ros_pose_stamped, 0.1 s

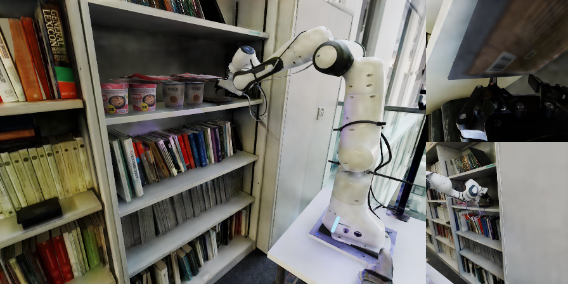R 749 -111 473, 68 -26 -68, 65 66 39, 70. Camera -110 861 601, 66 -69 -31, -72 -69 1
pose: {position: {x: 0.7495, y: -0.1106, z: 0.4735}, orientation: {x: 0.412, y: 0.820, z: 0.039, w: 0.396}}
gripper: {position: 0.0698}

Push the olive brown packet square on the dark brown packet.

pose: {position: {x: 0.7317, y: -0.1078, z: 0.4695}, orientation: {x: 0.422, y: 0.816, z: 0.036, w: 0.394}}
gripper: {position: 0.0697}
